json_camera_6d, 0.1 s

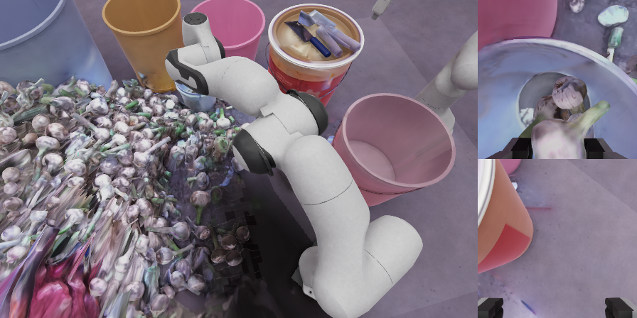R 483 -512 839, -6 34 94, 60 -74 31, 78. L -155 -314 992, -10 36 93, 43 86 -29, 38. Camera 900, -1 -43 -90
{"right": {"position": [0.483, -0.512, 0.839], "rotation": [-0.797, -0.582, 0.160, 0.600, -0.736, 0.312], "gripper": 0.078}, "left": {"position": [-0.155, -0.314, 0.992], "rotation": [0.899, -0.368, 0.236, 0.427, 0.857, -0.288], "gripper": 0.038}}

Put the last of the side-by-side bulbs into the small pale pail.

{"right": {"position": [0.483, -0.512, 0.839], "rotation": [-0.797, -0.582, 0.160, 0.600, -0.736, 0.312], "gripper": 0.078}, "left": {"position": [-0.168, -0.308, 1.005], "rotation": [0.895, -0.355, 0.271, 0.427, 0.858, -0.285], "gripper": 0.017}}
